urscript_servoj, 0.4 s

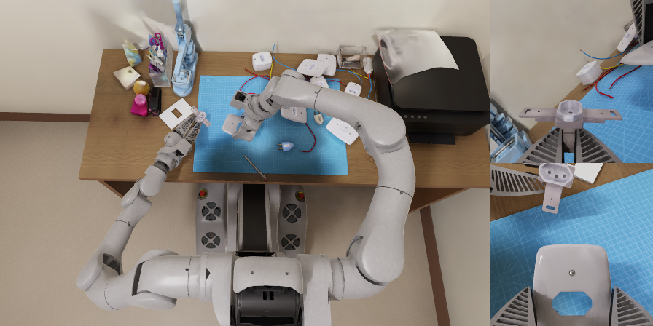R joints 13 -22 -107 -85 85 -54 15, 546 60 101, 12 35 -93, 93 -36 -1, 83. L joints 102 50 11 -97 -6 -16 -3, 589 222 85, 88 -45 -16, -45 -68 -57, 12. Camera -15 55 1252, 34 -1 -94, 1 -100 2
servoj([0.2217, -0.3811, -1.8695, -1.4781, 1.4752, -0.9363, 0.2578]) # right
rq_move(80) # right
servoj([1.7749, 0.8661, 0.1998, -1.7009, -0.1064, -0.2830, -0.0469]) # left
rq_move(230) # left

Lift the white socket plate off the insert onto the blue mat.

servoj([0.2147, -0.2840, -1.9659, -1.3655, 1.3403, -0.9358, 0.4130]) # right
rq_move(93) # right
rq_move(255) # left
